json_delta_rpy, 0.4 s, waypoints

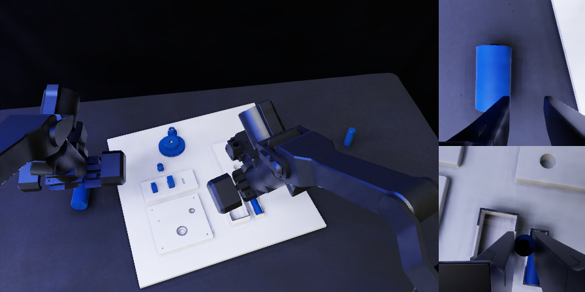R 334 -122 91, 46 19 -86, 36 -93 -2, 9. L 389 194 82, 33 -2 -94, -6 -100 0, 21. Camera -109 -10 734, 65 -8 -76, -14 -99 -1

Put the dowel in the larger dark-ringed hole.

{"right": {"position": {"x": -15.5, "y": 96.3, "z": -17.0}, "rotation": {"roll": 0.5, "pitch": 0.1, "yaw": 14.2}, "grip": 0.00}, "left": {"position": {"x": 7.5, "y": 27.1, "z": -8.5}, "rotation": {"roll": 0.4, "pitch": -0.3, "yaw": -0.8}}}
